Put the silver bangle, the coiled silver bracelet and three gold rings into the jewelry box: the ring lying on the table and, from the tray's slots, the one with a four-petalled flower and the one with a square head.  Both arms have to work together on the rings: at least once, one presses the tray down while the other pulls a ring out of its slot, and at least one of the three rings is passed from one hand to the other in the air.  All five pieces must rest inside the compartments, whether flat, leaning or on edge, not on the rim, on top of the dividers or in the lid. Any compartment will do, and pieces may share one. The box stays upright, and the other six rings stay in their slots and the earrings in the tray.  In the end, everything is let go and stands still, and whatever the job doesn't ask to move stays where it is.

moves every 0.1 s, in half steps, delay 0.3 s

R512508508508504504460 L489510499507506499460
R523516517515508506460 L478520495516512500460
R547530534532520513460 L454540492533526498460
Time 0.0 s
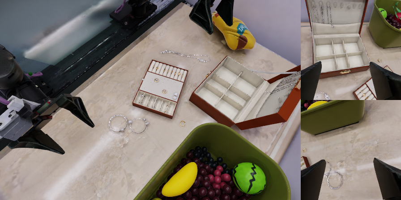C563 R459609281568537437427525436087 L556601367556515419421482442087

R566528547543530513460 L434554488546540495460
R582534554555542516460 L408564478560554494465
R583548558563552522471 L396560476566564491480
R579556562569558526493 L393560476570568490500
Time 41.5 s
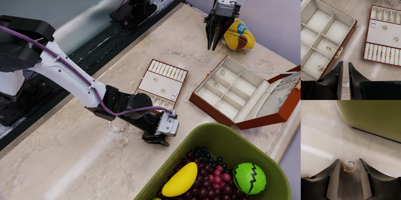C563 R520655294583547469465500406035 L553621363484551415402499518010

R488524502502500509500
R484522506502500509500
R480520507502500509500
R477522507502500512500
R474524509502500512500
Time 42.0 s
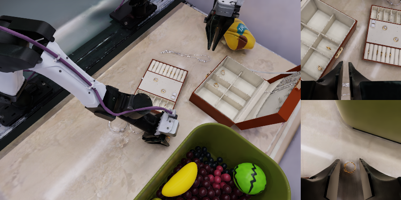C563 R520655294583546469465500406035 L553621363484551415402498518010

R474524509502500512500
R474524509502500512500
R474524509502500512500
R474524509502500512500
R475522508502500512500
R477522507502500512500
R478522508502500512500
R480520507503500510500
R481522506503500510500
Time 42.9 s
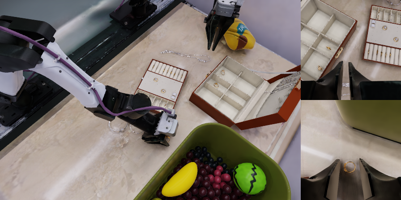C563 R520655294583546468465500406035 L553621363484551415402498518010

R482520507503500510500
R484520506503500510500
R484520506503500510500
R484520506503500510500
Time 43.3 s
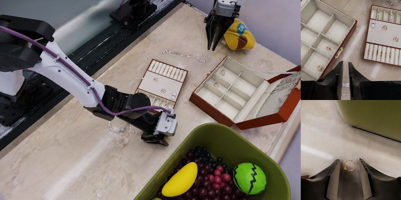C563 R519655294583546468465500406035 L553621363484551415402498518010

R484520506503500510500
R484520506503500510500
R484520506503500510500
R484520506503500510500
R484520506503500510500
R484520506503500510465
R484520506503500510465
R485520507503498510477
R485520507503498510482
R487520506503498510482
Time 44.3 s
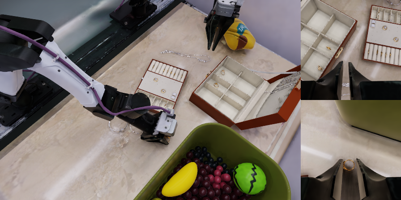C563 R519655294583546468464499407019 L553621363484551415402498518010

R487520506503498510482
R487520506502498509490
R487520506502498509490
R487520506502498509490
R487520506502498509490
R487520506502498509490
R487520506502498509490
R487520506502498509490
R487520506502498509490
R487520506502498509490
R487520506503498510490
R487520506503498510490
R487520506502498509490
R487520506502498509490
R494510505502498506490 L491494489492500506523
R501502502501498504490 L482486481486500512523
R506488500501498502490 L470480473480500517517
R508476501500498497490 L453480469477502522500
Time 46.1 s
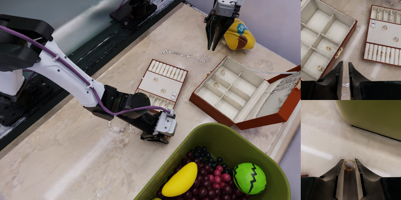C563 R519655294583546468464499407019 L553621363484551415402499518016

R505458509500498494490 L432480466474504528500
R503442516502500490490 L421470465469506529500
R501434528522504486490 L414456463464506528500
R504426539543508482490 L411448463459506529500
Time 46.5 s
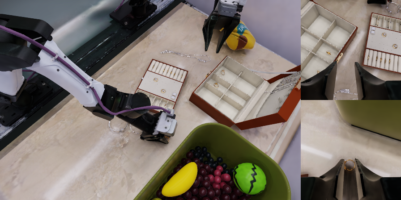C563 R518655294582547468464499407019 L551622359483544412401493515033

R507410552565514474490 L405446465458508531500
R509394566579518467490 L401446466458508531500
R511380577588522462490 L400454472461510531500
R520364583593524458490 L398460476463510531500
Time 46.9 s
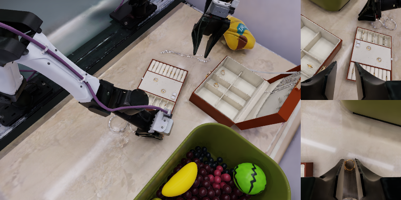C563 R513655299578557472460510409019 L540620354478528407403481517033

R530350585593526452490 L405476481471508530500
R536340585594526447490 L410492484476508531500
R536336585594528447490 L425508482486506527500
R537334584594528447490 L438516482492502525500
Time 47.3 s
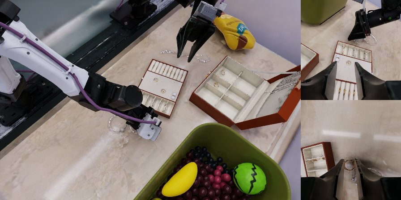C563 R506652310574566486447545428019 L525618350471510405408469524033

R539330583594528444490 L456510479494498515500
R537330581594528444490 L466506479496496511500
R544332570591528441490 L475506479498496507500
R552330558587526439490 L478506480500496506500
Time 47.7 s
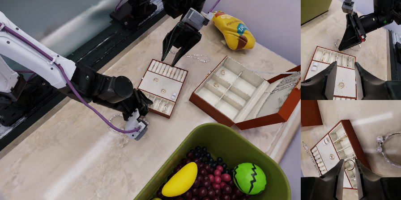C563 R501645323576565501439571465019 L514620346464503407414459532033

R570334545563520438490 L487504488
R581340536539512441490 L494502492
R580346524520506441490
R573356512510504444490
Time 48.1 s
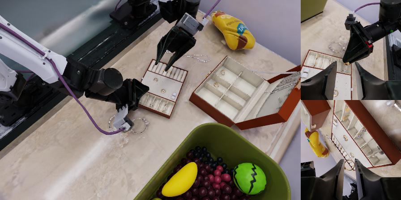C563 R499642333578561512438578506019 L510621343463502407416457533033

R570362499503504445490
R566368494500502448490
R564370495499500449490
R564370495499500449490
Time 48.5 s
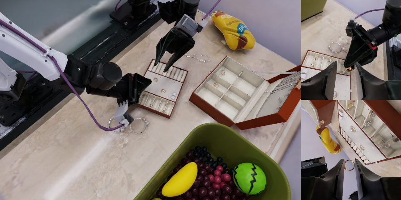C563 R501639337580558514441579515019 L511621343464501407416457532033

R561374495499500449490 L497504503
R550392494498500454490 L498506504
R534416497497500463490 L498506504
R521436498498500473490 L498504504
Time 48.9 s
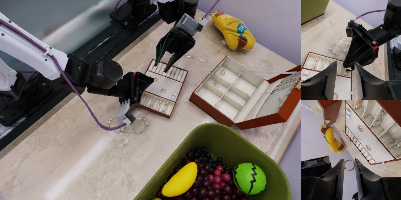C563 R505633337584552514446583515019 L511620342466500406415457531033

R516448497499500477490
R512460498499500483490
R509474498500500487490
R504488499499500493490
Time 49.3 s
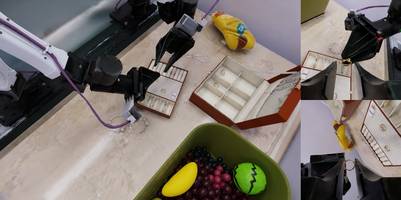C563 R508626336589543514455588515019 L510621343466501406415456530033

hold
hold
R497508500
R497510500
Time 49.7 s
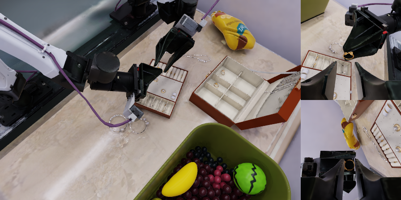C563 R509622336592537513461591514019 L510621343466501406415456530033

R497510500
R497510500
R497508500
R498508501
R498508501
R498508501
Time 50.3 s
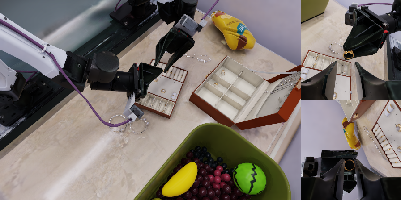C563 R510622336592537513462591514019 L510621343466501406415456530033

R497508500
R497508500
R497508500
R479542500487496524519 L508500509500500494489
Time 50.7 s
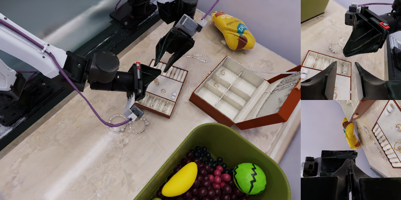C563 R510622336592537513462591514000 L510621343466501406415456530033

R462576498472490545519 L517500520501500489489
R454574495460486555517 L523500530500500482491
R458548491450482553500 L529498541501500476500
R463520490445478549500 L536498551501500467500
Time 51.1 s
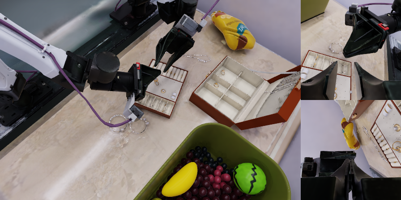C563 R508626336589544514455588512018 L511621343466502406415457530023

R464512491441476548500 L538504560503502463500
R461516497439472552500 L540508566505502462500
R457524499439470557500 L537514565507504462500
R459534501438466560500 L530520563507506465500
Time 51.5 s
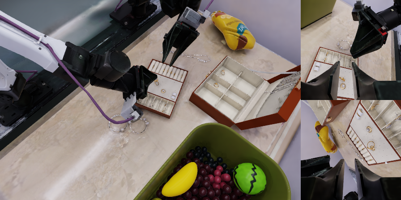C563 R505629336576564511437577490019 L518619349470505405409469527022

R460548500439464565500 L528518560508508467500
R457558499440462569500 L523514552505508472500
R459556498442460570500 L519506541502508475500
R469546500443460566500 L513496528500510479500
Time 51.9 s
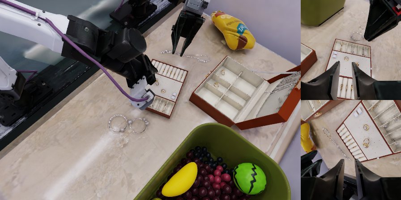C563 R506626339563578504428559463019 L526620359475513404404485523022

R474540501447460561500 L512488521499510480500
R481536503450464553500 L508482512497510484500
R486532502457468545500 L504480505495510488500
R490532501464476535500 L498480501495508494500
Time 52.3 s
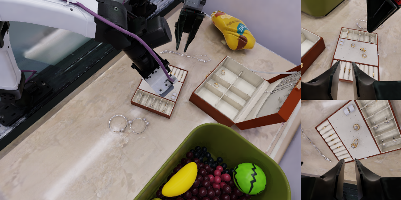C563 R508630342542591495427531439019 L529624365477519405403493522022

R496532501472482529500 L499478498493508495500
R489538496477488525500 L500476497493508495500
R488544495480492522500 L500476497495508497500
R478548490483494523500 L500478497495506497500
